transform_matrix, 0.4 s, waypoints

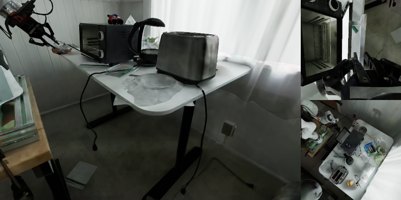R 238 309 104, 65 -16 -74, -76 -9 -64, 26. Camera 115 -648 236, 56 67 -49, 78 -63 2
matrix: -0.039 -0.760 0.649 0.238 -0.983 -0.088 -0.163 0.309 0.181 -0.644 -0.744 0.104; gripper: 0.026

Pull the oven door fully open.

matrix: -0.072 -0.664 0.745 0.226 -0.991 -0.035 -0.127 0.327 0.110 -0.747 -0.655 0.065
